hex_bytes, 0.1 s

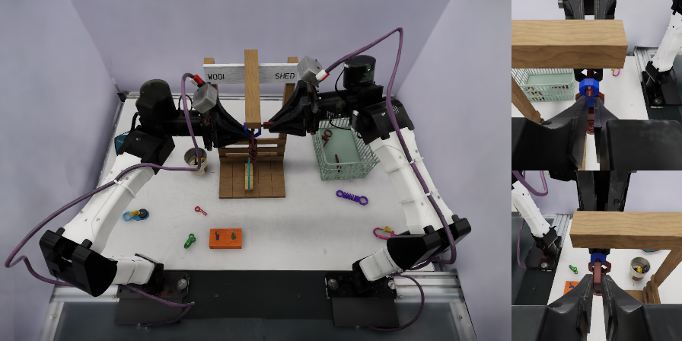R 46 516 425, -99 12 -7, -7 0 100, 7. L -18 548 422, 100 0 2, 2 -2 -100, 6. Camera 956, 1 86 51, 100 -1 0

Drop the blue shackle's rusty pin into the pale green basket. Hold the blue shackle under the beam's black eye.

7F48007C4800800800FFF7FE7F97FB800800800FFF
